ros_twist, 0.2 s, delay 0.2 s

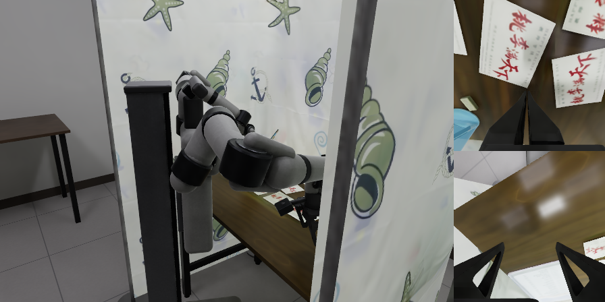R 342 -214 80, -2 -1 -100, 2 100 -1, 89. L 327 412 26, 7 -5 -100, -87 -49 -3, 3. Base. Camera -23 -947 616, 15 93 -34, 99 -16 0

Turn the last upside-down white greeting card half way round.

right_twist: {linear: {x: 0.000, y: 0.000, z: 0.000}, angular: {x: 0.00, y: 0.00, z: 0.00}}
right_gripper: {position: 0.089}
left_twist: {linear: {x: 0.007, y: -0.003, z: -0.018}, angular: {x: 0.03, y: -0.02, z: -0.02}}
left_gripper: {position: 0.002}
cmd_vel: {linear: {x: 0.000, y: 0.000}, angular: {z: 0.00}}
